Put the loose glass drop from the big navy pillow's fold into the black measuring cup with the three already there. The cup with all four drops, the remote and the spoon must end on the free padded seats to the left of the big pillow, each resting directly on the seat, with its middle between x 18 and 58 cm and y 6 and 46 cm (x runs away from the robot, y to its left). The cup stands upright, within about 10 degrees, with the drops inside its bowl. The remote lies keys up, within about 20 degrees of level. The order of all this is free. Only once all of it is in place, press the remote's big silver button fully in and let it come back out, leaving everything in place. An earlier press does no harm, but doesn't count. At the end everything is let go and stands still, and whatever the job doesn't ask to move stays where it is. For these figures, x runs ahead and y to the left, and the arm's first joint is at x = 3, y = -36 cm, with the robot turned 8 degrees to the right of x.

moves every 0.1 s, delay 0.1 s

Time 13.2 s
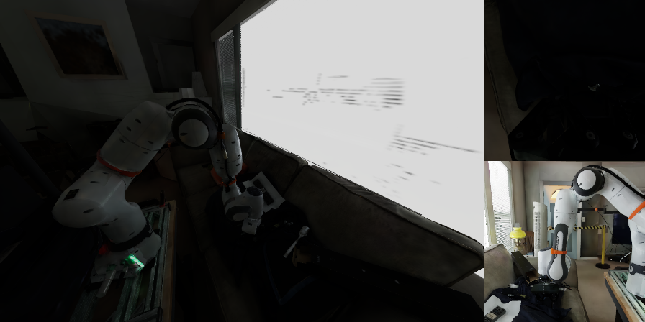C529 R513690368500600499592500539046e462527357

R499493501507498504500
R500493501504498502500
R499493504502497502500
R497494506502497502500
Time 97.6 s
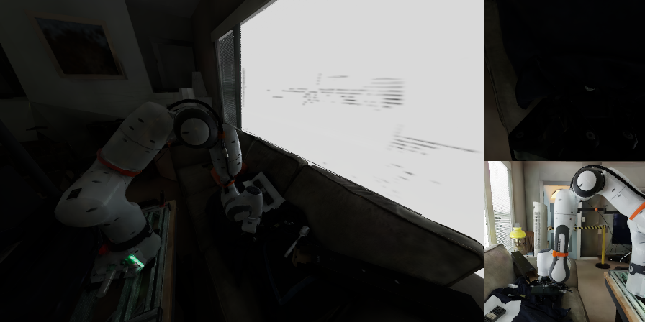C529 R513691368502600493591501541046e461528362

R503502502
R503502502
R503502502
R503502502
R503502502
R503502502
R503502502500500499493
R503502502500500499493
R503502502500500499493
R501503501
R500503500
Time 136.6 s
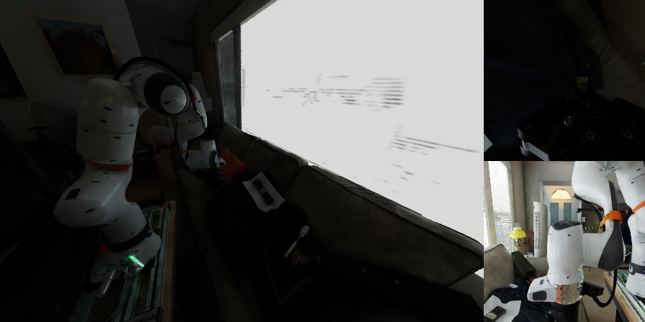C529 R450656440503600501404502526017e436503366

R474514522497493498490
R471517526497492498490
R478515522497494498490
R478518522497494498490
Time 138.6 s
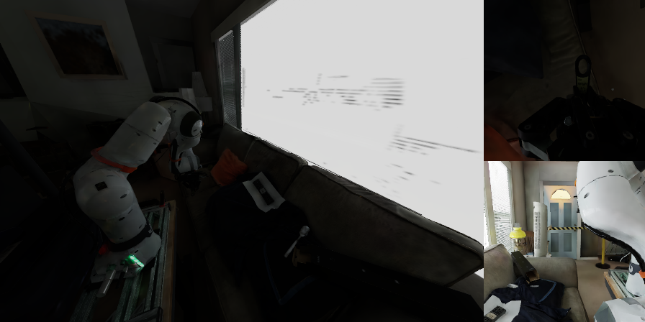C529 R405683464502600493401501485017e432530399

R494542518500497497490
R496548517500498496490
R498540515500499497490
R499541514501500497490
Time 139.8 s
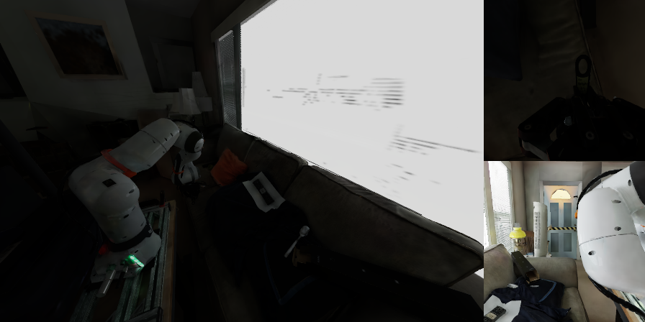C529 R401709468503600491402501480017e428552410

R502514509502502498490
R502514508502501498490
R503515508502501497490
R503515508502501497490
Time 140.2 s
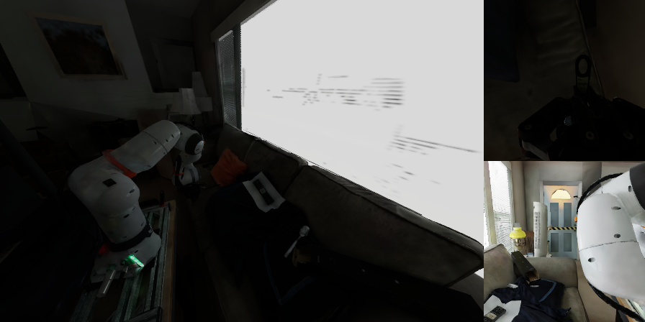C529 R401712468503600491402501480017e428555410

R502512508503501498490
R502509508503501498490
R502507508503502498490
R503505508502502498490
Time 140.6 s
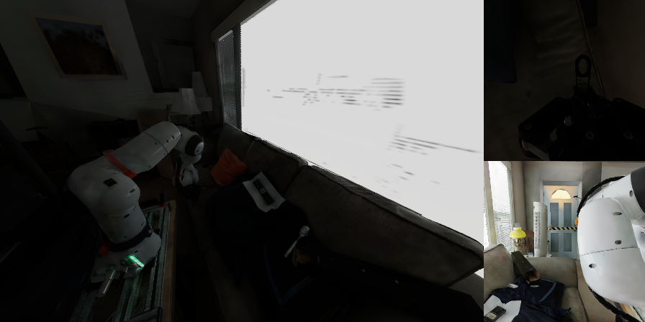C529 R401714468503600491402501480017e427556411

R503504508502502497490
R503504507502502498490
R502504505
R501504503
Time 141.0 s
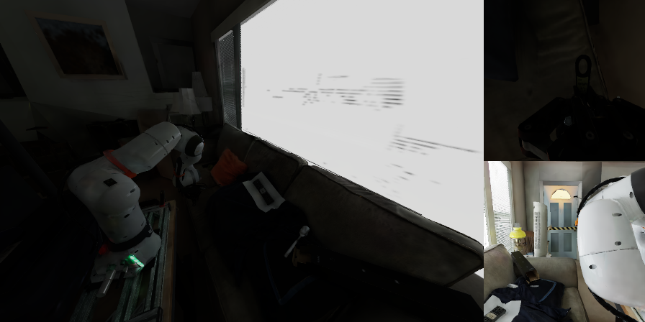C529 R401714469504600492402502481017e427557411

R501503502
R501502501
hold
hold
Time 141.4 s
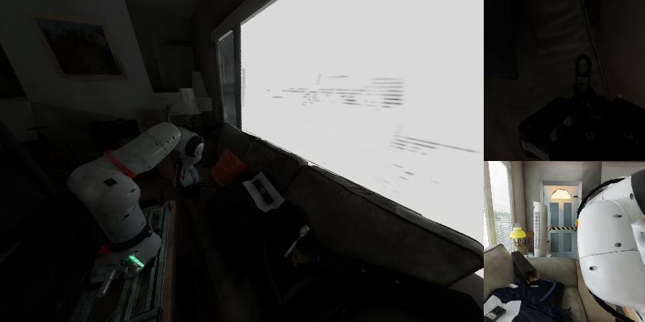C529 R401714470504600493402503481017e427558411

hold
hold
R500501499500500499516
R500501499500500499516
R500501499500500500516
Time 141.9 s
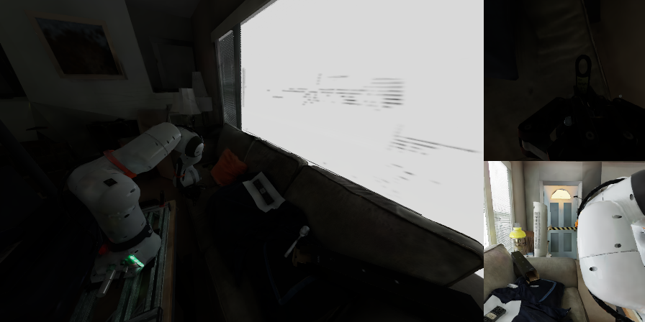C529 R401715470505600493402503482025e427558411

R500499500500499500508
R500497500
R500496501
R500496500
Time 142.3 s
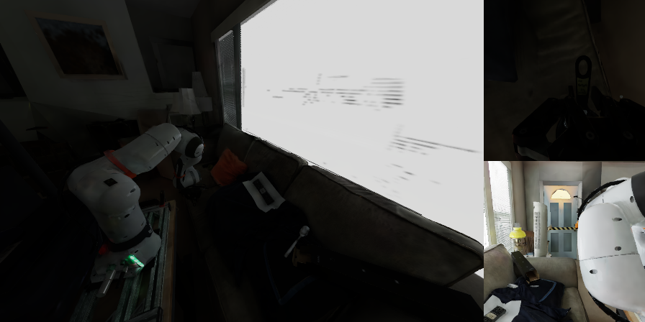C529 R401716470505600493402503482033e427559411

R499496500
R499496500
R499496500
R500496500
R500496499
R500497499
R500498498
R499499497
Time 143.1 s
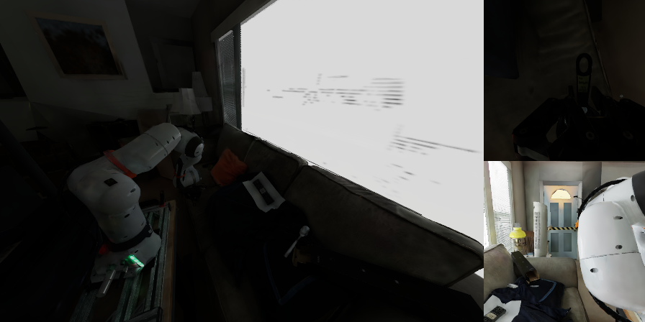C529 R402715471505600494402504481033e427558411

R499499496
R499499497
R500499498
hold
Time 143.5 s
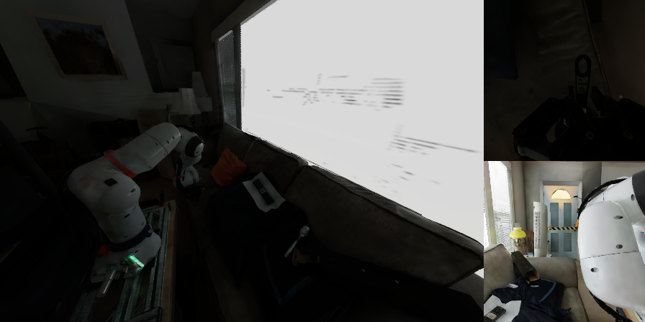C529 R401715470505600493402504481033e427558411

hold
R500485500
R500471500
R500449499
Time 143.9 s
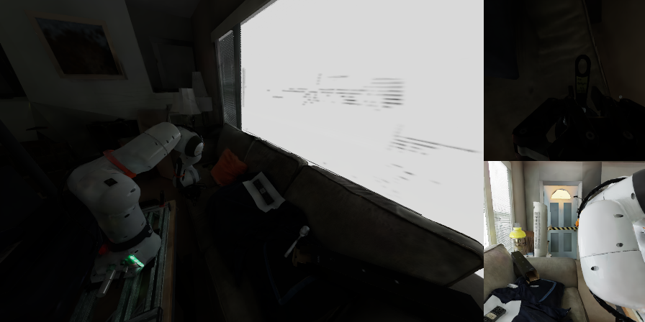C529 R401713470505600494402504480033e427554410

R501432498
R509422491
R518419484497501499500
R533426473497505498515
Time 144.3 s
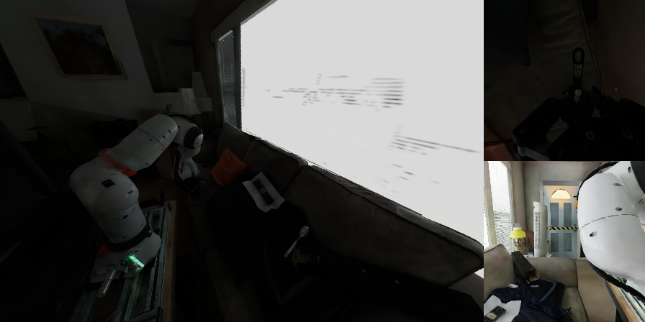C529 R402694472504600496402503481033e430541405

R544434465498508498515
R547450463499509498512
R545462464499509499500
R539471468500509500500
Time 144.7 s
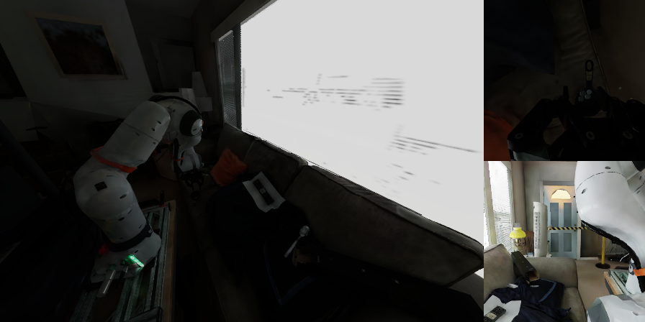C529 R416678463507600495401506488048e433526395

R524480479501507501500
R523481483501506501500
R525481484502506501500
R531479483502507500500
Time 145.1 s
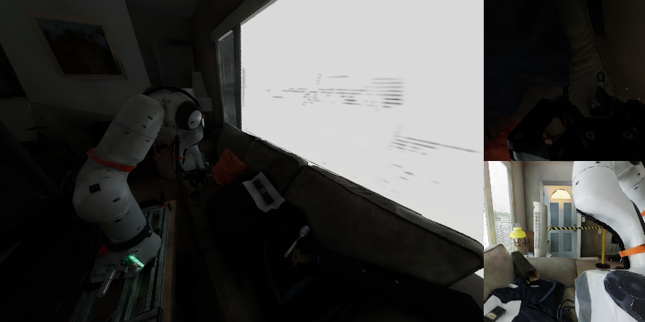C529 R425673456507600495400506494048e436518387

R525482487502506500500
R528481486502506500500
R530481485502506500500
R535480483502507500500
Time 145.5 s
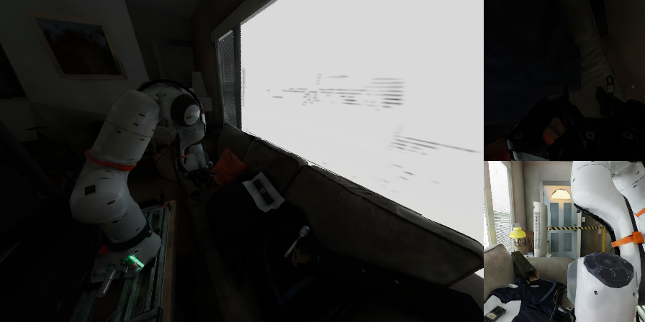C529 R434669451507600496400507500048e437514381

R528483488502505500500
R530484487503506500500
R531484486503506500500
R536483483503507500500
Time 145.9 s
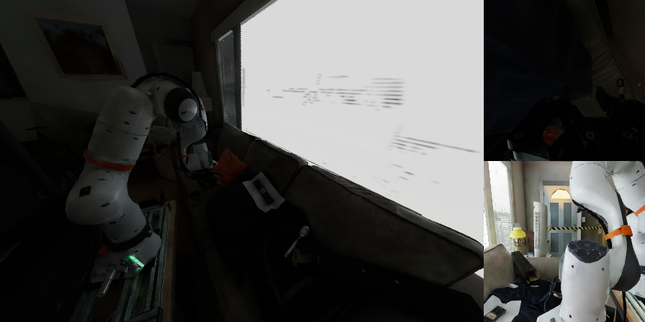C529 R443665446508600497400508505048e438510376

R530486488502505500500
R532486487502506500500
R534487486503506500500
R538486485503507500500
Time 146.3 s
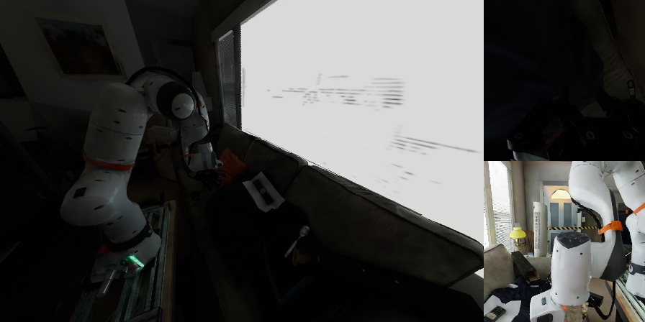C529 R453661439508600497401509512048e438507370

R531489488503506500500
R533489487503506500500
R534490487503506500500
R539489485503507499500
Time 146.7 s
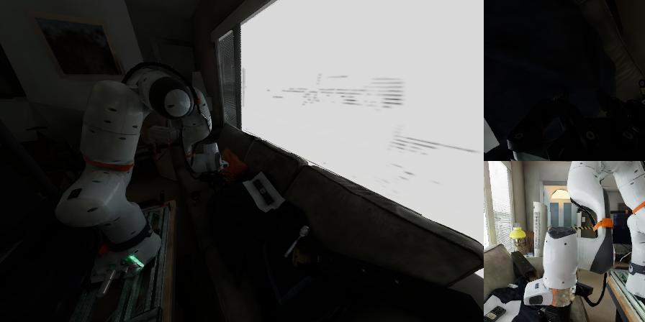C529 R463659433509600499402509518048e439505365

R532491489503506499500
R533492488503506500500
R535492487503506500500
R540492485503507500500
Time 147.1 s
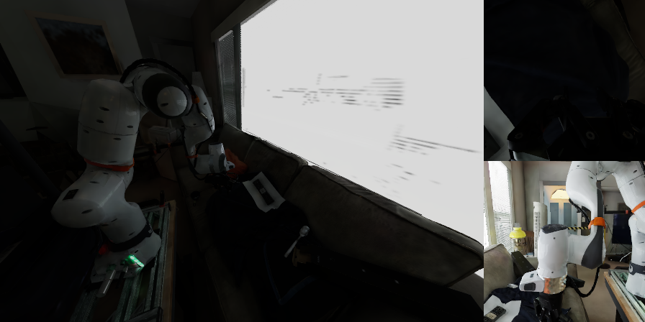C529 R473657428509600500403509524048e440504361

R534493489503506499500
R536494489503506499500
R538494489503506499500
R544494487503507499500
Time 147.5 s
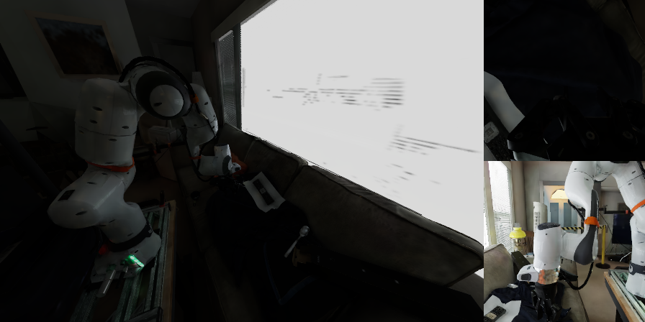C529 R482656421510599500405510530048e442504357

R538495492503505499500
R540495491503506499500
R541496491503506499500
R546496489503507500500
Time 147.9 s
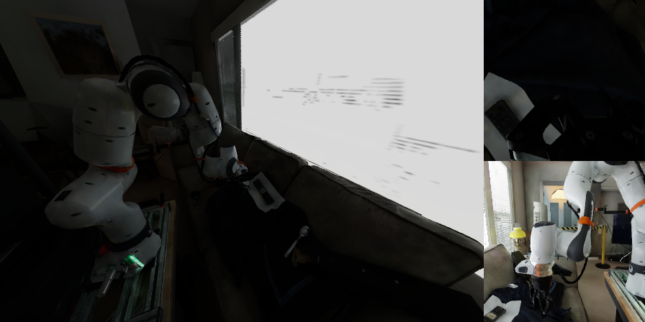C529 R491655416512599501407510535048e443504354

R539497494503505500500
R541499492503506500500
R542501491503506500500
R546502489503507500500
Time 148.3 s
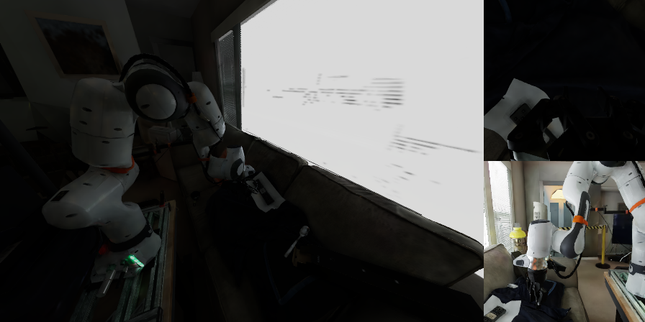C529 R503653409513599502410511542048e444504350

R539503494503506501500
R541504493503506501500
R543504492503506501500
R548504489503507501500
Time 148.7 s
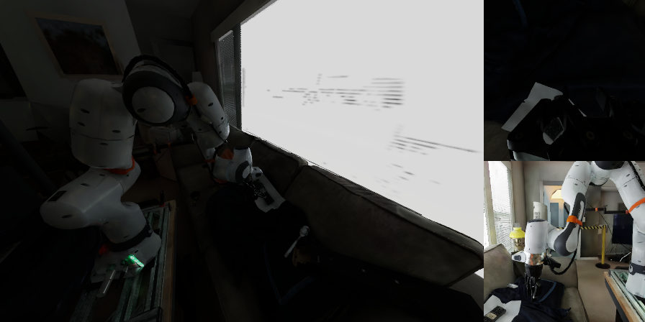C529 R513652404515599503413512548048e446505346

R540505492503506501500
R541506490502506501500
R543506489502507501500
R548506487502507501500
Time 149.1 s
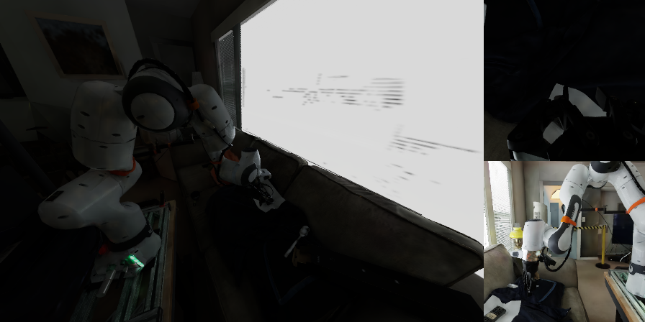C529 R523651399516599504416511553048e449507343

R541506491502506501500
R542507489502506501500
R543508488502507501500
R548508486502508501500
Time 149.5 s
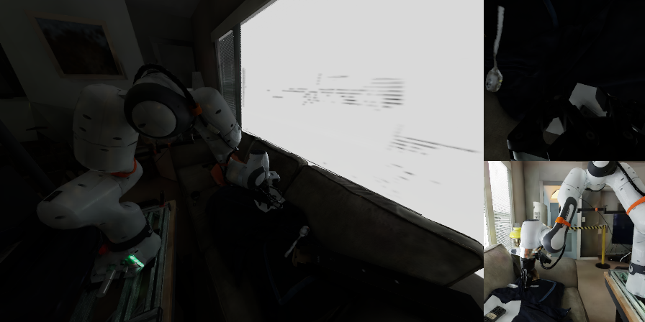C529 R533651393518598505420512558048e452510341

R541508490502506502500
R542510489502506502500
R544512488502506502500
R549512486503507502500
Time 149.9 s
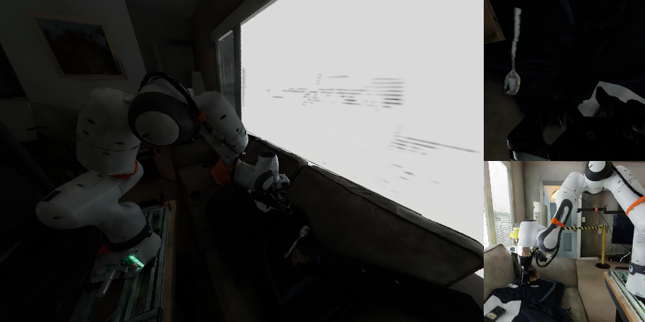C529 R542651388519598505423512563048e455513338

R541512489502505502500
R542514488502505501500
R544515487503506501500
R548516485503507501500
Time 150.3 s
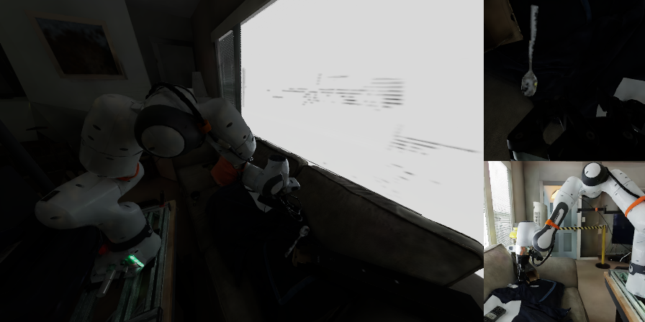C529 R553652382520598505427511568048e459518335

R541515489502506502500
R542517488502506502500
R541517489503506502500
R542517489503506502500
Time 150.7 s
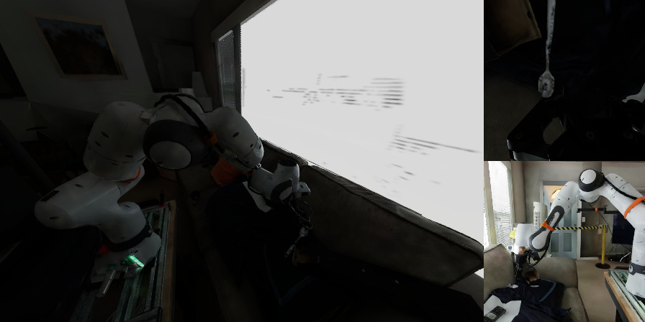C529 R563654376521598506431511572048e463524334

R539517489503506501500
R531515492502504502500
R526515495502503502500
R523513496502503502500
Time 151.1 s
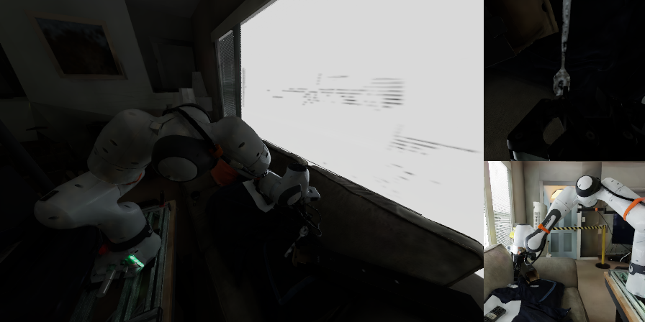C529 R571656372522597506434510575048e466529332

R521512497502503502500
R519511497501503502500
R518511497501503502500
R517511497501503502500
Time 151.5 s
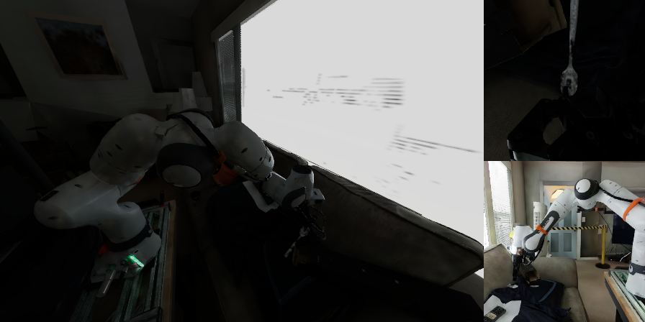C529 R575656371522597506436510576048e468532332

R516511497501503502500
R516512497501502502500
R513511499501502502500
R511511500
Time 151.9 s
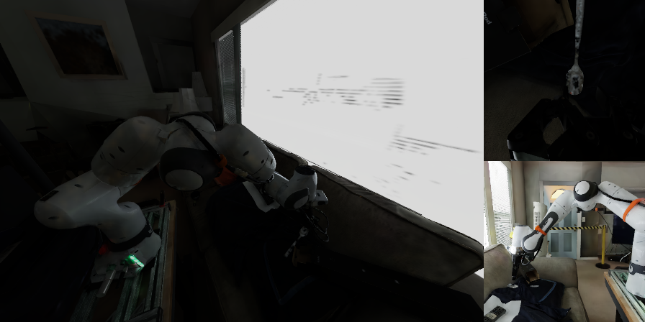C529 R577657370522597506437510577048e468533332

R508510501
R507509501
R506509501
R506509501
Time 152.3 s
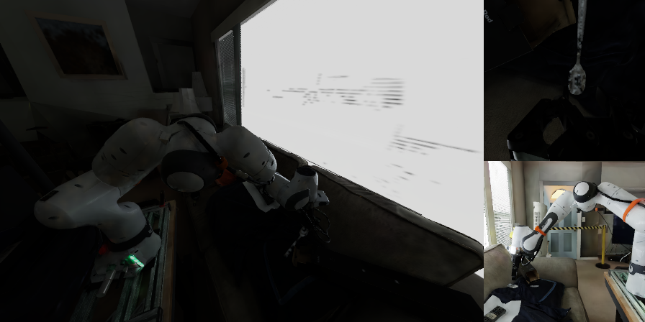C529 R578658369522597506438509578048e469535332

R506507502
R507505503
R505501503
R503499502
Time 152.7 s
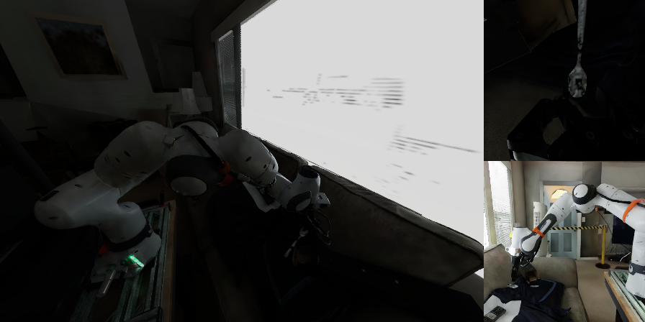C529 R579660370520598507438508578048e470537332

R501498500
R500498499
R499498498
R498499498
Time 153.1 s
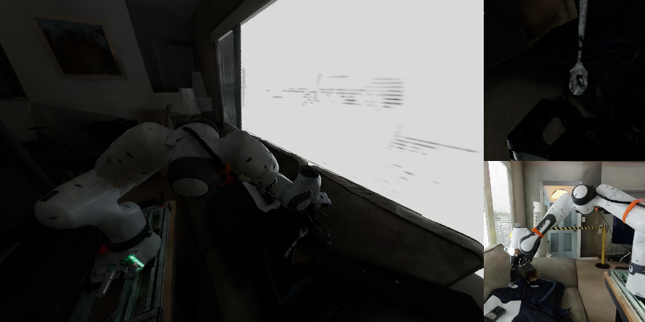C529 R580660370521598507438508578048e471538332

R498499499
R498499499
R498499499
R498499499
R498499499
R498499499
R501510499
R503518500
R504520500
R507523502
R510522504
R512520505
